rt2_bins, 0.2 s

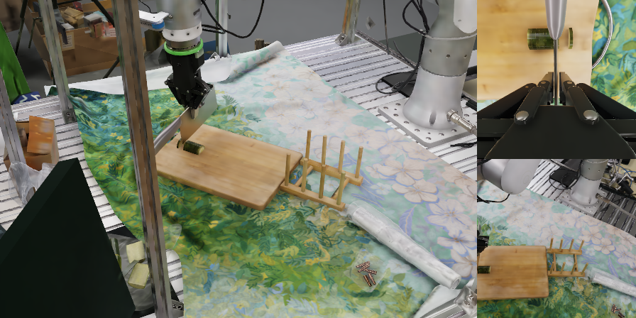R 665 -165 110, -8 -4 -100, 55 -84 -1, 5. Camera 1102 989 845, -36 -73 -58, -90 44 0

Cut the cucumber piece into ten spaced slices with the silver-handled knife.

0 129 130 126 128 128 128 255
